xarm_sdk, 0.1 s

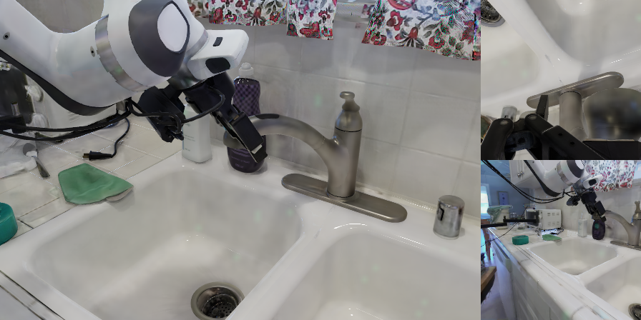R 696 158 153, 53 -3 -85, 6 100 0, 88. Camera 370 -400 465, 43 78 -46, 88 -48 0
arm.set_servo_cartesian([696.0, 157.9, 152.6, -179.9, 32.0, 176.6])
arm.set_gripper_position(850)

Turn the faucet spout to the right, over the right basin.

arm.set_servo_cartesian([689.0, 97.6, 155.6, -176.3, 32.0, 188.4])
